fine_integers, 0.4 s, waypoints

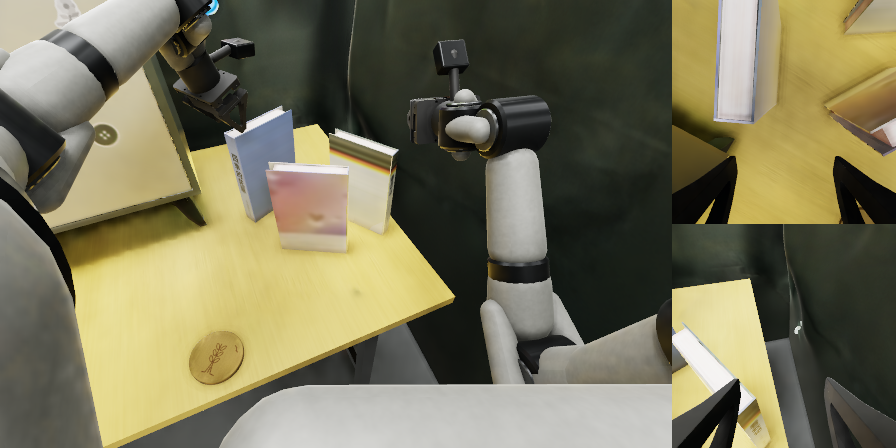R 618 -100 320, 89 16 -42, 17 -98 1, 52. L 639 261 303, 28 -18 -94, -59 -81 -2, 60. Base. Camera 63 60 614, 70 0 -72, 0 -100 0
61845,-9983,31988,-25655,-2286,-16378,5183,63943,26102,30285,28647,-9303,4990,6037,0,0,0

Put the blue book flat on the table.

61847,-9990,31986,-25685,-2288,-16361,5288,63925,26086,30270,28639,-9303,4978,6112,1976,288,-221
